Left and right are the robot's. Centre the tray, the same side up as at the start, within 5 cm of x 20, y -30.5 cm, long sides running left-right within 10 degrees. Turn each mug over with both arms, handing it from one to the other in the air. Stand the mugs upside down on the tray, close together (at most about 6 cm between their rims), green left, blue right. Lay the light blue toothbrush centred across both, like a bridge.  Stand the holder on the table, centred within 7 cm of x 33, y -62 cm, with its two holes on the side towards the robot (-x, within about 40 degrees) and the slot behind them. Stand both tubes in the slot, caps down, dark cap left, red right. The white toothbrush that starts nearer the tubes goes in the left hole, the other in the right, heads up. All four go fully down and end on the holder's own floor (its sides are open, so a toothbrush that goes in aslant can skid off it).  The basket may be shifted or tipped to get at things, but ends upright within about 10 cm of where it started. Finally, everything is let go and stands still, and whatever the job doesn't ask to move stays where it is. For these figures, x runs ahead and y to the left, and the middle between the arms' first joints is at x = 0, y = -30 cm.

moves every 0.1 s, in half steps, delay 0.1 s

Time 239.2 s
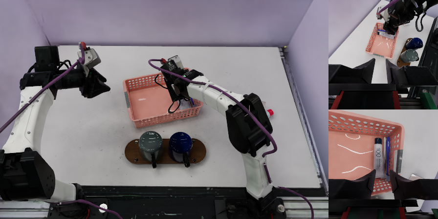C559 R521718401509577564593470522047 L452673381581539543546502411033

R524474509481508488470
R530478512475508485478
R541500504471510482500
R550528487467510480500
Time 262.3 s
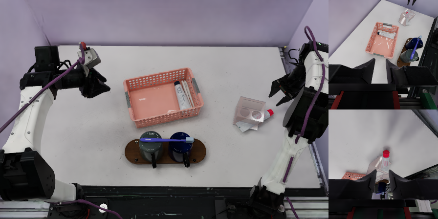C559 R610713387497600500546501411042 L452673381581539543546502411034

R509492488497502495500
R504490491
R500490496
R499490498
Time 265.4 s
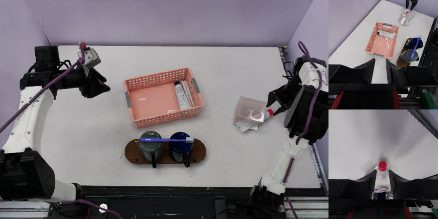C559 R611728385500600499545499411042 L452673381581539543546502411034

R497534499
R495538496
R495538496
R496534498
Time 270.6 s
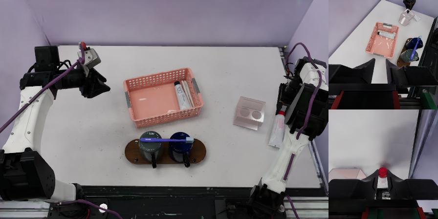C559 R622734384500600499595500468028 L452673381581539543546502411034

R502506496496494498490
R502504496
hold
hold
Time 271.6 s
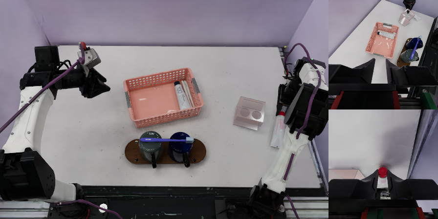C559 R622735383501600498596498471057 L452673381581539543546502411034

hold
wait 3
R500478500
R500454500
R501438495506502499500
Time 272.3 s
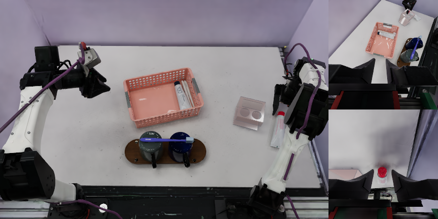C559 R622734383501600497596498471059 L452673381581539543546502411034

R502428492514502496500
R498432476524502493500
R497426467538500490500
R499426470551500484500
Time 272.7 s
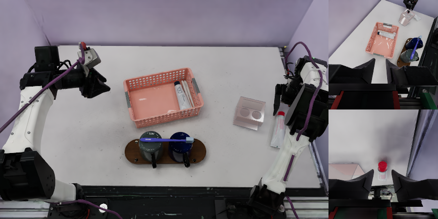C559 R620729377502600498596498472059 L452673381581539543546502411034

R508430482562502480500
R513444490566502478500
R512456493567502480500
R510464497567500480500
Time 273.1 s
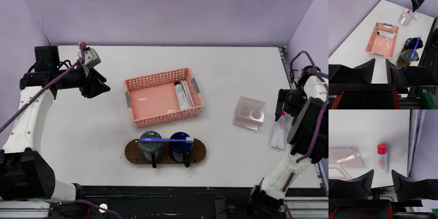C559 R618723368510598520595497470059 L452673381581539543546502411034

R508466498569500479500
R505470501566498478500
R505470509562498480500
R509470516556498481500
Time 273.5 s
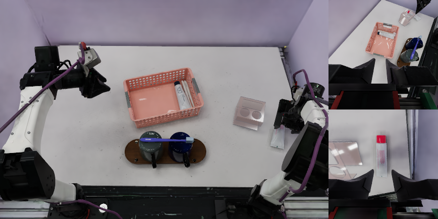C559 R615724360516590541595497469059 L452673381581539543546502411034

R512470525545498486500
R513470522539498487500
R510470522535498489500
R507474512535498489500
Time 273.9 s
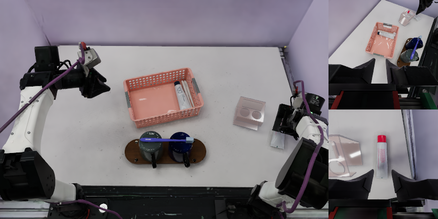C559 R615724360520583552595497468059 L452673381581539543546502411034

R507474508532498488500
R506474510532498488500
R506474510532498488500
R508474514529498490500
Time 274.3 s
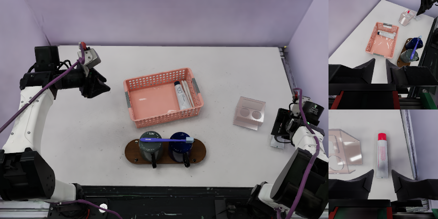C559 R614725357522577559595497468059 L452673381581539543546502411034

R510472517525498492500
R513468522521498492500
R513470522518498494500
R511474519515498494500
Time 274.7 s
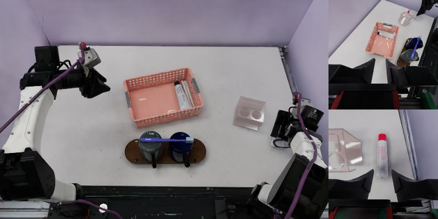C559 R614725357523575562595497468059 L452673381581539543546502411034

R510474517515498494500
R509476516513498495500
R507482512510500497500
R503494505
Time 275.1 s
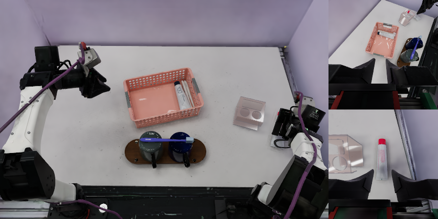C559 R615722359524571566595497468059 L452673381581539543546502411034

hold
R499504498
R498504497
R498506497
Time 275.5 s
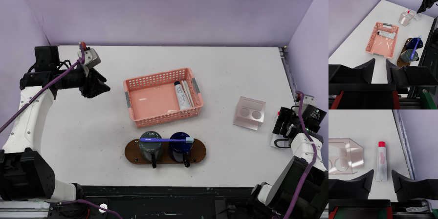C559 R615722360524570567595497468059 L452673381581539543546502411034

R498506497
R498506497
R498504497
R499504498
R499504498
R499504498
R499504498
R499504498
R499504498
R499504498
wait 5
R498520501502500503500
R497534502501498506500
R496542505502498508500
R500532512506498506500
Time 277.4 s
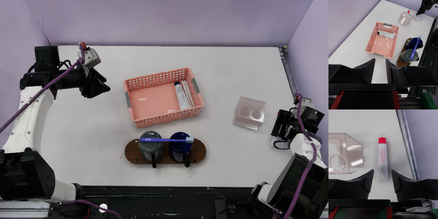C559 R614728358522574564595499468059 L452673381581539543546502411034

R506516518513498502500
R508508521513498499500
R508502518513498499500
R507500519511498498500
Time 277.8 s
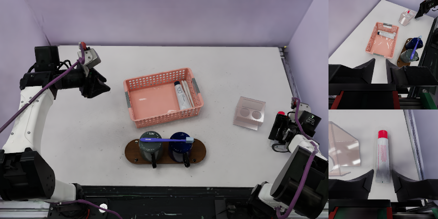C559 R614732358521574564595501468059 L452673381581539543546502411034

R507502517511498498500
R506506515511498498500
R505508513508498498500
R505502513508498498500
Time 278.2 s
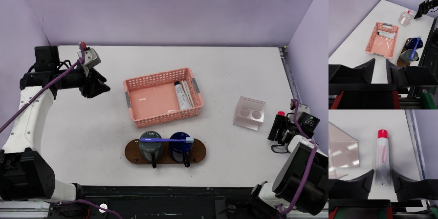C559 R614735358520574564595502468059 L452673381581539543546502411034

R506494515510498497500
R506490515510498497500
R504490511508498498500
R504490511508498498500
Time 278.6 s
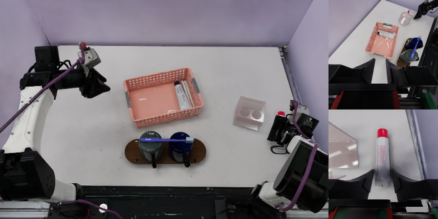C559 R614735359521573565595502468059 L452673381581539543546502411034

R504490511506498499500
R503492510506498499500
R502494508
R503496505
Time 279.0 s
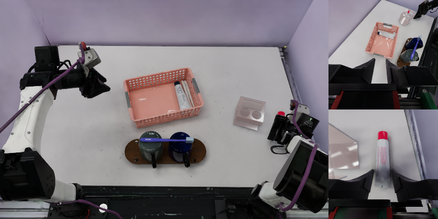C559 R614734360521571567595502469059 L452673381581539543546502411034

hold
hold
hold
R499500498500500500460
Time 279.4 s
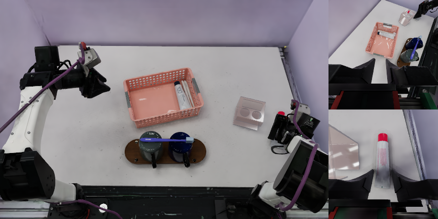C559 R615734360521571568595502469059 L452673381581539543546502411034

R499500498500500500460
R499500498500500500460
R500500500500500500460
R500500500500500500461
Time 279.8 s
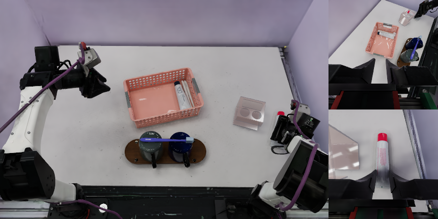C559 R615734360521571568595502469039 L452673381581539543546502411034

R500500500500500500462
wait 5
R499476498
R499452498
R499408498
R502362503
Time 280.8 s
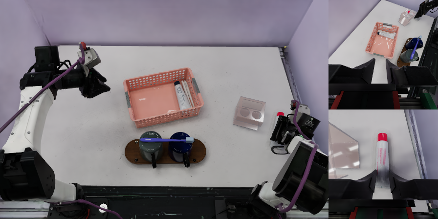C559 R614732359519573566595503469039 L452673381581539543546502411034

R505330509501496495490
R501326502498494492490
R488374491483484487490
R478420483473474481490
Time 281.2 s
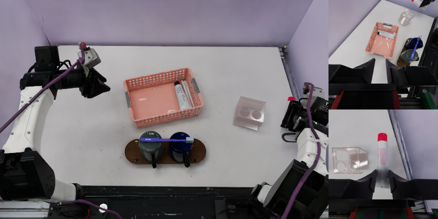C559 R617706363523568570595499470039 L452673381581539543546502411034

R476460482466468473490
R480474486465464467490
R490474494467462464490
R496468500470462460490
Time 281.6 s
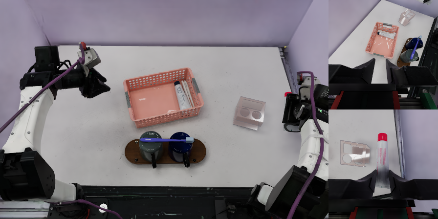C559 R613701362519575563598486487039 L452673381581539543546502411034

R499460503471460459490
R500458504473460458490
R500458504471460459490
R500458504471460459490
